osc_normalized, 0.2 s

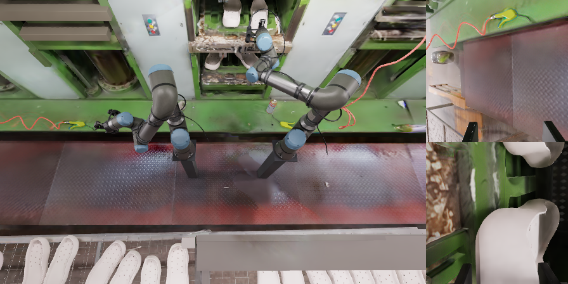R 636 -134 767, 89 -7 -44, 44 -3 90, 62. L 72 881 481, 8 77 -63, -1 -63 -78, 61. Camera -500 153 1663, 38 0 -92, 0 -100 0

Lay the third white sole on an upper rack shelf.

[-0.001, 0.002, 0.004, 0.000, 0.000, 0.000, -0.32, 0.000, 0.000, 0.000, 0.000, 0.000, 0.000, -0.41]
